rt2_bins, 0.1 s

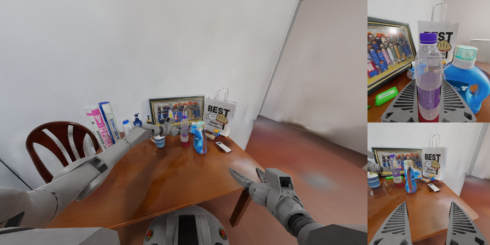R 207 -268 167, 92 -2 -39, -2 -100 1, 119. L 612 4 148, 62 -70 -35, -75 -66 2, 66. Base. Camera -123 24 592, 89 -1 -46, -1 -100 1

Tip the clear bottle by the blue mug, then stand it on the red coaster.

0 128 128 128 128 128 128 3 129 126 127 128 127 126 137 128 128 128
